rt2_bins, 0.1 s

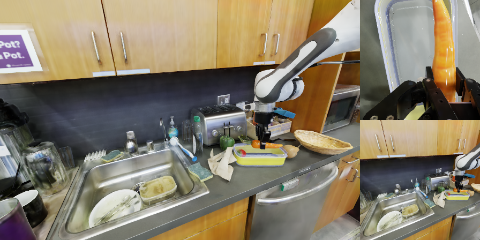R 438 42 104, -12 5 -99, -85 51 12, 31. Camera -17 600 485, 89 -30 -34, -34 -94 -6

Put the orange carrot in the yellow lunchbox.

0 128 128 120 128 128 128 254
